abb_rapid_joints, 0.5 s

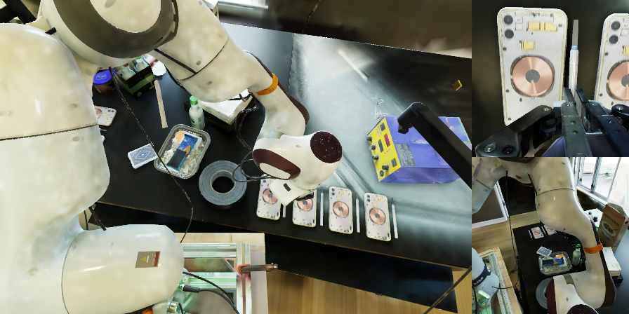R joints 8 49 -56 -139 78 140 78, 223 -374 46, 0 2 -100, -14 -99 -2, 8. Camera -10 -188 809, 44 -3 -90, 0 -100 4
MoveAbsJ [8.5,49.1,-56.0,-138.6,78.5,139.6,77.9], vmax, fine, tool0;
g_MoveTo 7.9;

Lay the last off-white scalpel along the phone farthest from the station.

MoveAbsJ [5.8,53.0,-53.0,-135.1,81.6,140.3,78.9], vmax, fine, tool0;
g_MoveTo 0.0;
